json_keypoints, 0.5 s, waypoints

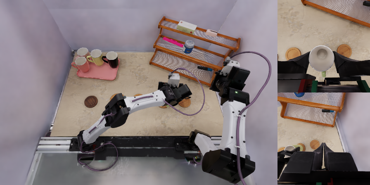R 282 -399 238, 78 -22 -59, -27 -96 0, 0. L 299 -174 108, 79 -8 -61, -10 -99 0, 80. Camera -109 11 851, 48 -1 -88, 0 -100 0
{"right": {"points": [189.0, -373.3, 308.7, 284.9, -389.7, 237.7, 279.5, -408.9, 237.6]}, "left": {"points": [204.6, -164.5, 181.4, 294.0, -224.1, 108.1, 304.1, -124.3, 107.9]}}

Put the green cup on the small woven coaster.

{"left": {"points": [203.6, -163.0, 175.5, 291.0, -224.9, 99.9, 302.8, -119.8, 101.4]}}
